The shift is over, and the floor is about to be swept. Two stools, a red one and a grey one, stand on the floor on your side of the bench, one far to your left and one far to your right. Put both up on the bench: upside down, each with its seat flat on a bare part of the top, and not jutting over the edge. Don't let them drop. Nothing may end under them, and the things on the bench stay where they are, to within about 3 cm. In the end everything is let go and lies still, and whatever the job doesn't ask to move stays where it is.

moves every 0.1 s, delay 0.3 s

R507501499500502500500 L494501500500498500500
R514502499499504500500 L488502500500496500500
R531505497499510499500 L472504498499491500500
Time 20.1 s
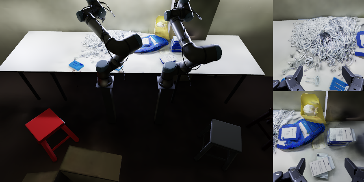C550 R591700626500588548600500499088 L411699629498587549600503498087

R541507496498513499500 L462506496498488500500
R558509489498519499500 L445509491498483500500
R567511485497521499500 L437510488498481500500
R573511477497524499500 L430511481498478500500
R573513473496524499500 L430511477498477499500
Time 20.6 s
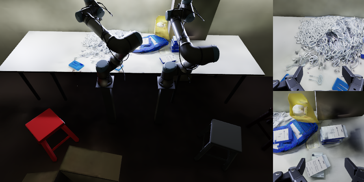C550 R603702624507588546599499486088 L400701628492588547599503510087

R570512466496524500500 L431511471498477499500
R569513462496523500500 L432512467498477499500
R565511456497523500500 L435512462498478500500
R563511452497523500500 L437512458498477500500
R558512446497523500500 L441511454498477500500
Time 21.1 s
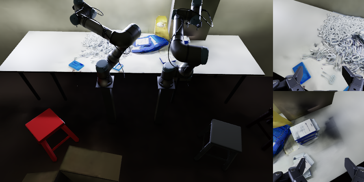C550 R635707612523591535587497451088 L369705618478589539590503543087

R555513443496523501500 L444511450498477499500
R549512439497523501500 L448512446498478499500
R546512437497523501500 L451512443499478499500
R541512432497522501500 L455512440499478499500
R538513430496522501500 L458512437499477499500
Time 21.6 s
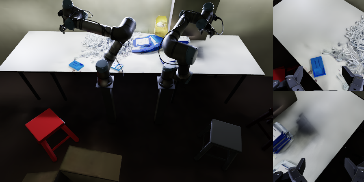C550 R660712591533592522567494426088 L344710600467590528572505570087

R531512427497522502500 L463512434498478499500
R527512426497522502500 L467512433498478500500
R520512424498522502500 L473511430498478499500
R517512424498522502500 L476512429499478499500
R510512422498522502500 L482511427499478499500
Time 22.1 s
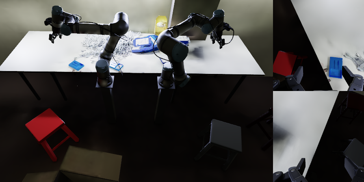C550 R678717560536593505536491407088 L323715573461591513543506590087

R506513421497521502500 L485511426499478500500
R499511421498521502500 L491512425498478499500
R495512421498521503500 L494512425498478499500
R490511426499520503500 L499511430499480499500
R487511431499519502500 L502510435499481499500
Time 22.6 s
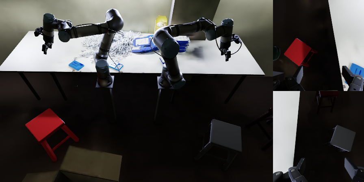C550 R685723521531594488500488401088 L312721537460592495506508599087

R486508443499515502500 L505509447499485499500
R487508452499513502500 L506507456499487499500
R491505469499508501500 L505505471500492500500
R493503478499506501500 L503503479500494500500
R497502491 L501502491
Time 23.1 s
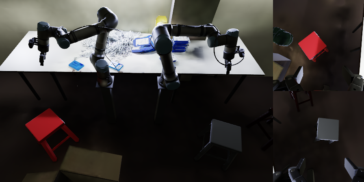C550 R679728490522595479472485405088 L312725507465592482477510597087

R498501495 L501501496
hold
hold
hold
hold
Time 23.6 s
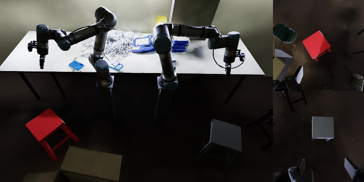C550 R677729483519595476466484407088 L314726501467592480471510595087

R501506498499502500500 L498506499501501501500
R503512496497503500500 L496512498503502502500
R506525491493506501500 L491525497506505503500
R508535487490508502500 L489535495508507505500
R508549481486513503500 L485550493510511507500
R508557477484515503500 L484558491512512509500
R505563473482517502500 L485566490513514510500
R503564470481517502500 L487568489513514512500
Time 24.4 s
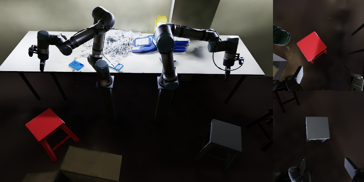C550 R679739478515593466458475413088 L310736499461591489477502597087

R498563468480518502500 L491569488513514513500
R497562467479518503500 L493569489513514513500
R493561467479517502500 L497569490513513514500
R491561466479516502500 L498569492513512515500
R488561466480515502500 L500569494513510517500
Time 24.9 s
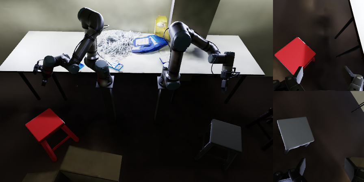C550 R680768465498578438439450439088 L304766495446582518500479598087

R486561465480514502500 L500568497513509517500
R485562467480511501500 L501568501513507518500
R485563468479510501500 L501567503513505519500
R484564471479507500500 L501566506512502520500
R483565472480505499500 L500565509512501520500
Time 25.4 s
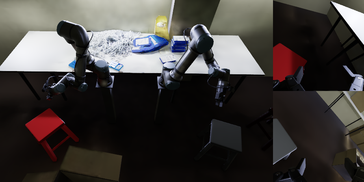C550 R676793451480557420430434471088 L304795492434563541522464591087

R482566476480501497500 L499564513511498519500
R483567478480499496500 L497564514510496520500
R484568482481494494500 L496565516509493519500
R485568484482492493500 L494566517508491519500
R487569489484488491500 L493567518506489516500
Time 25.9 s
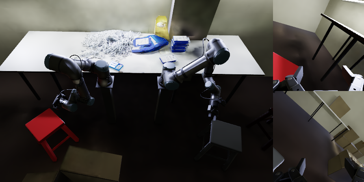C550 R668823437471529409428430501088 L304825495422531554539457581087

R488570491486486490500 L492567517504487515500
R489571495489483489500 L491569515501485512500
R493571497491483488500 L490570512500484510500
R496571500494482487500 L489572508498484506500
R499572502497481486500 L489572507496484504500
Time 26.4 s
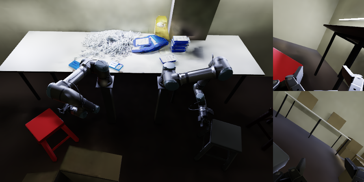C550 R661857430489503401418443507088 L301858503409499540537459583087

R503573504500481486500 L489573503494484502500
R506574504503482487500 L489572500493484500500
R510570504504484488500 L488568495492485498500
R513566504505486488500 L487564494491486497500
R517555504505489490500 L487554492491488497500
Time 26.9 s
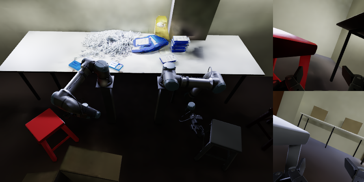C550 R660890431518495402409462485088 L296891506402492516518466593087

R517548502506491491500 L488547492492489496500
R516537501505493494500 L490536492493492497500
R515531500505494495500 L490531494494493497500
R511520500503496497500 L493520495495496498500
R508514500502498497500 L495514497497497498500
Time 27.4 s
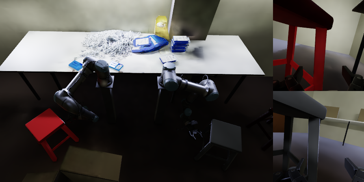C550 R667917432537498407409479465088 L290917502400498496497479598087

R503507500 L498507498
R502504500 L499504500
hold
hold
hold
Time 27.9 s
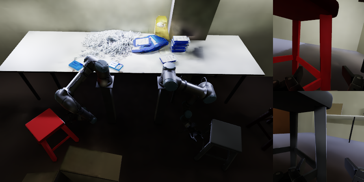C550 R672924432541500409410485460088 L287924500400500490491485598087

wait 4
R502499496 L495499501
R504499492 L491498501
R510498481 L479496502
R516496473 L470494500
R520496465 L461494501
R520496464500501500500 L460495500500501500500
R518497466 L462496499
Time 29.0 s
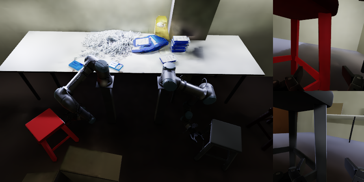C550 R673924428541500409410485460088 L283924501400500490491485598087

R516497469 L466496498
R513498475 L473497497
R512498478 L477498497
R508498486 L485498497
R506498489 L489498498
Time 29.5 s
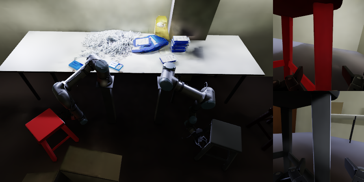C550 R681924413540500408409485461088 L267923502400501491491485598087

R503497495500500500460 L495497499500500500460
R503496497500500500460 L496497499500500501460
R502496500500500500460 L498496499500500501460
R502496500500500500460 L499496499500500500460
R502496500500500500460 L500498500500500500460
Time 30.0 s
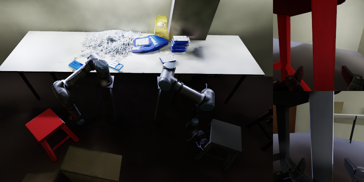C550 R683924408540500408409485461078 L262923501400501491491485598078

R502496499500500499460 L499497499500500500460
R502496499500500499460 L499496498500500501460
R502495499500500499460 L499496499500500500460
R502496499500500499460 L499496498499500500460
R503496499 L498497498
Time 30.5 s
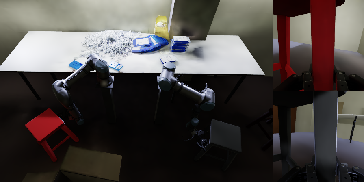C550 R683923408540501408409484461041 L262922501400500492492484598041

R503497499 L498497498
R503497499 L498497498
R502498499 L498497498
R502498499 L498498498
L499498499
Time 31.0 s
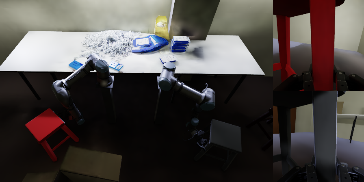C550 R683922408540501408409485461041 L262922501400501492492485598041

hold
hold
hold
hold
R500495500 L500495500
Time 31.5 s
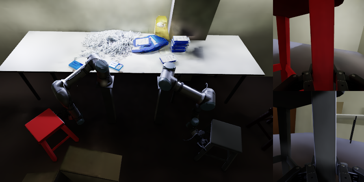C550 R683922408540500408409485461041 L261921501400500492492485599041

R500489500 L499489499
R500481500 L499481499
R500477500 L499477499
R500468500 L500469500
R500463500 L500463500
R501454500 L499454500
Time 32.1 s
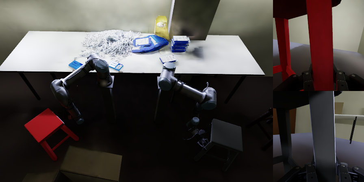C550 R683917408540500408409485460042 L261916501400500491492485599042

R501451500500500500460 L499450500
R501453500500500500460 L499453500500500501460
R501459500499500500460 L499458500500500501460
R501471500499500500460 L499471500500500500460
R501479500500500499460 L499479500500500500460
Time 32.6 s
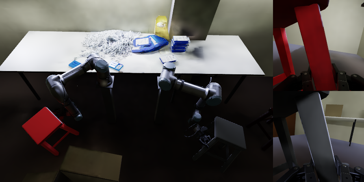C550 R683899408540501408409485461047 L261898501400501491491485598046

R501491500500500499460 L500491500
R501496500 L500496500
hold
hold
hold
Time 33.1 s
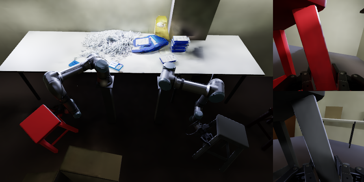C550 R684888408540500408409485461048 L261887501400500491491484598047

R500495501 L498493499
R500489501500500501490 L497487499
R504475505499498503490 L493474496503500500490
R509465507498497505490 L491467494505500500490
R515451516495494510490 L483454488511500501490
R519444520492493513490 L478448484514500502490
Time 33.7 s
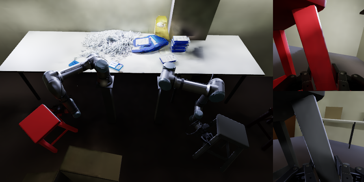C550 R683886408540500408410484461048 L261884500400500491491484598047

R521439528489490518490 L473440480519500502490
R522438531488490518490 L471438478520500502490
R522439535487489520490 L471436478522501502490
R522440535486489519490 L472436479523501503490
R520441536485488519490 L474435481524500503490
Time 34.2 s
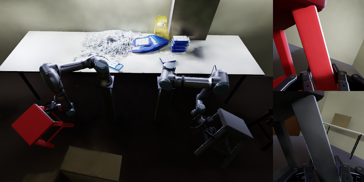C550 R690863416549499413419462454048 L252862494400500491492464593047

R519442537484488519490 L474434482524500502490
R519442538483489518490 L476433483524500502490
R518443538482489518490 L477432485524501503490
R517443539482489517490 L479431485524500503490
R517443539482488517490 L480431486523500503490
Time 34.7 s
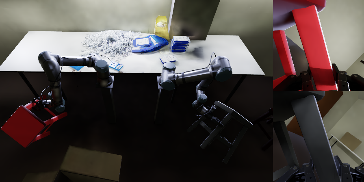C550 R699836433565498424445430455048 L239832485400500492494432573047

R517443540481489515490 L482430486523499503490
R516443540480489515490 L483430486523499503490
R515444540478489514490 L485428485522499504490
R514445539478488514490 L486428483521499504490
R514446540477488512490 L489428480521498505490
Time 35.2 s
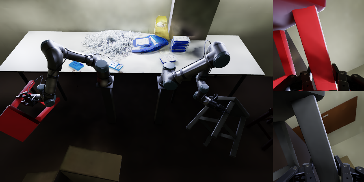C550 R706813449577497436471409469048 L231805479400499491497411546047

R514446540477489511490 L491428478521498504490
R514447540475490510490 L494428478520497505490
R514447540475490510490 L496427477519497505490
R513449541474490509490 L498427479519497506490
R514450542474490508490 L500426481520498506490
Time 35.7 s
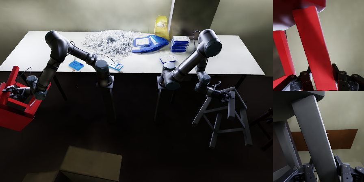C550 R713786469588494454496400504048 L225769470401496488503401510047

R514453545473490507460 L502426488521498506490
R514453547473490506460 L503426493522499506490
R513455549473490505460 L503428504524501506490
R513457550473491504460 L502430513525503506460
R512459554473491503460 L501438528526505505460
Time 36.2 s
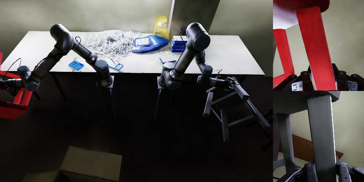C550 R719763488595492471505411544042 L225736462402492482512403478045

R511460557473491503490 L500444538526506504460
R509463559474491502490 L499454550526508503460
R508464561474491502490 L499458555525509502490
R506467563474491501490 L498468563525510501490
R506467565474491500490 L498472565524511501490
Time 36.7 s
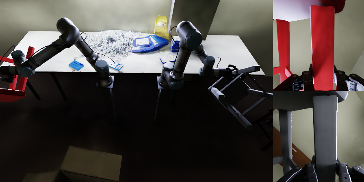C550 R724746509599490488502434575041 L226709470402492484516418445041

R505469567476490499490 L498480569524511500490
R504470568477490498490 L499483569523512499490
R502472570478489498490 L499489572523512497490
R502473571479489497490 L499492572522513497490
R502476573481488497490 L499498574521513496490
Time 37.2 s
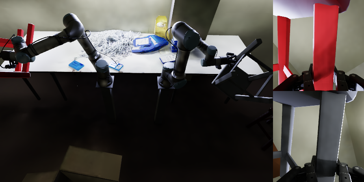C550 R728730541599490509489472595042 L225694501400494498505449414042

R502478574482488496490 L499501574521513496490
R502483575484488497490 L498506574520512495490
R502484576485488497490 L497510574519512495490
R502488577487488497490 L495517573517512494490
R501491578488487497490 L494522572517512494490
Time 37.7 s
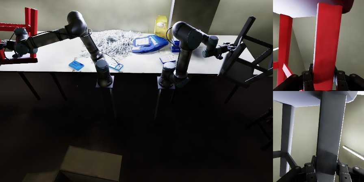C550 R729719574595491529471503596043 L225692534401497517484481403042

R500497578490487498490 L494527571516512493490
R500499578491486498460 L495531570515512493490
R499506577492487498460 L495538567513512493490
R498510577493487498460 L495540565512511494490
R496520574494487499490 L497548559511509494460
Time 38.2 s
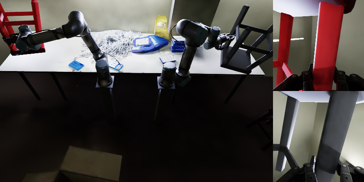C550 R729715609587495549453521586046 L223701567406499535465509407043

R496526572495487499490 L499554556510508494460
R496539556496490500490 L500558541507506496460
R496546542497493499490 L501559529504505497490
R498550519498497500490 L501556513502502498490
R499548509 L501551506
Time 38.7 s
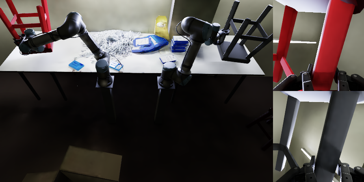C550 R729721640576499565438529573046 L222718592412500548454527415046

R500540500 L500542501
R500534500 L500536500
R500523500 L500525501
R500517500 L500519501
R500507500 L500510500
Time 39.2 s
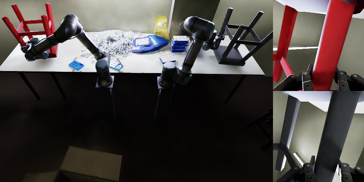C550 R728743650572500569434531568047 L222742600414500551451531418046

R500504500 L500507500
L501503500
L500503500
L500503500
hold
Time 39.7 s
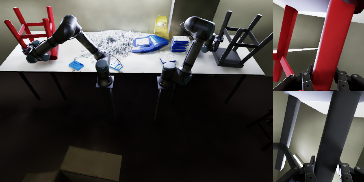C550 R728748650572500569434531568047 L222748600414500551451531418046

hold
hold
hold
R500503500 L500504500
R500507500 L500508500
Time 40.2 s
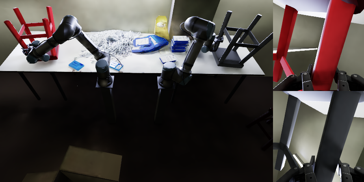C550 R728749650572500569434531568047 L222748600414500551451531418046

R500507500 L500507500
R500508500 L501508500
R500509500 L501509500
R499508500 L501508500
R499509499 L500508500
R499510499 L500509500
R500509499 L501508500
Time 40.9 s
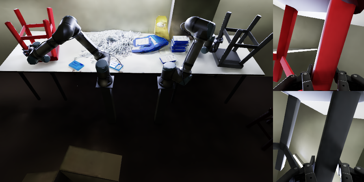C550 R728751650572500569434531568047 L222752600414500551451531419046

R500510499 L501509501
R500511499 L501510501
R499510499 L501509501
R499510499 L502509501
R499510499 L501510501
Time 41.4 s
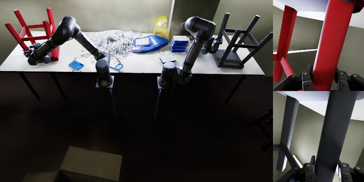C550 R728754651572500569434531568045 L222755600414500551451532419046

R500510499 L501509501
R499509499 L501509501
R499510499 L502509501
R499510499 L501510501
R500510499 L501509501
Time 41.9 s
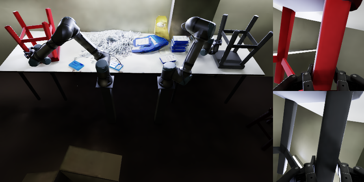C550 R728758651572500569434531569044 L222758600414500551451531418045

R500500500500500500490 L500500500
L500500500500500500490
hold
hold
hold
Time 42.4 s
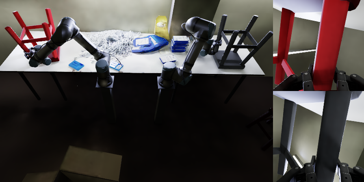C550 R728759651572498569434531569044 L221759600414499551451531419044

hold
L501505500
L501507500
L500508500
L501511500
L500500500500500500490
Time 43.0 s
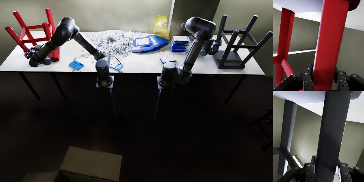C550 R728759651572499569434531569044 L221759600414499551451531419044

hold
hold
hold
R500500500500500500540 L500501500500500500540
R500500500500500500540 L500501500500500500540
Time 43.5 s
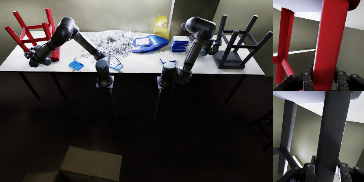C550 R728759651572499569434531569044 L221759600414498551451530419044

R500500500500500500540 L500501499500500500540
R499501499500500500537 L501501499500500500537
R493501493500500500524 L508501495500500500524
R487501488500500500510 L515501492500500500511
R482500483 L522499487
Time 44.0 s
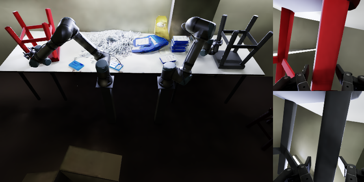C550 R728758651572499569434531569071 L221759600414498551451530419069

R481500481 L524498486
R475500475 L531498481
R470500471 L536499479
R470500471 L536499478
R473500473 L533499480
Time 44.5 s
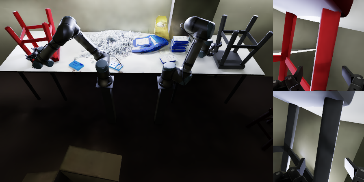C550 R721759644572499569434531569088 L229760595414498551451531419087

R481500481 L523498486
R486500487 L516498490
R495500495 L506498496
R498500498 L503499498
hold
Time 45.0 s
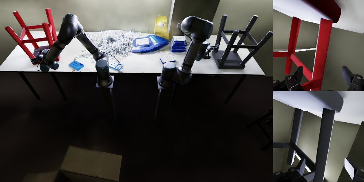C550 R710759633572499569434531569088 L243760586414498551451531419087

hold
hold
hold
hold
hold
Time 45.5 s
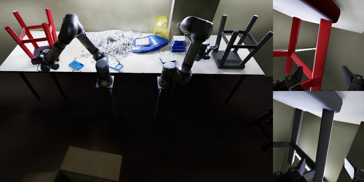C550 R708759632572499569434531569088 L245760585414498551451531419087

hold
hold
hold
hold
hold
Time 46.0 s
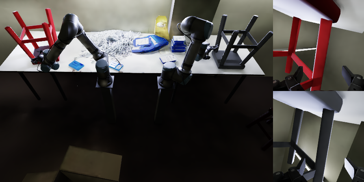C550 R708759632572499569434531569088 L245760586414498551451531419087

hold
hold
hold
hold
hold
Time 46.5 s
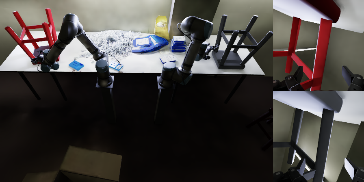C550 R708759632572499569434531569088 L245760586414498551451531419087

done
